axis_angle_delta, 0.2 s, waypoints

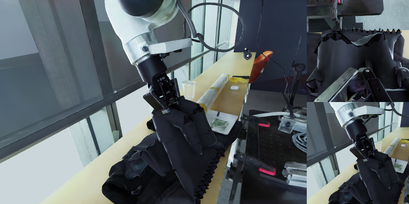R 515 253 236, -46 1 -89, 0 100 2, 32. Camera 341 578 444, 54 -73 -41, -82 -56 -9

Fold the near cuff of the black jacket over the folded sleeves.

position: 0.5 -0.2 -0.5; rotation: -0.85 0.16 0.50 0.7; gripper: 0.0
